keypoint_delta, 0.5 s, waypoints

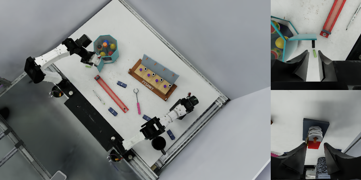R 268 1437 154, 1 100 1, 71 0 -70, 43. L -288 1338 487, 49 83 -26, -43 -3 -90, 25. Camera 1487, 0 98 22, 100 0 0

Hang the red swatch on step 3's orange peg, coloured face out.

R500500500530500470469500529 L500500500498500496502500504
